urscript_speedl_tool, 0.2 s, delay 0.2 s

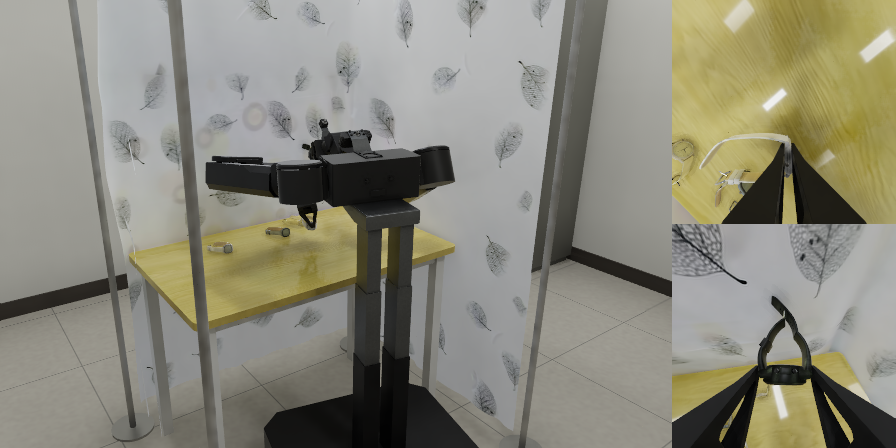R -61 516 2178, -39 48 79, 90 1 44, 56. L -84 721 1974, 24 97 3, 9 0 -100, 7. Base. Camera 794, 0 34 94, 100 0 0

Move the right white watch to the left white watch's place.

speedl(in_tool([0.000, 0.000, 0.000, 0.00, 0.00, 0.00]), a=5) # right
rq_move(161) # right
speedl(in_tool([-0.110, 0.079, -0.029, 0.15, -0.02, -0.67]), a=5) # left
rq_move(255) # left
set_base([0.000, 0.000, 0.00])
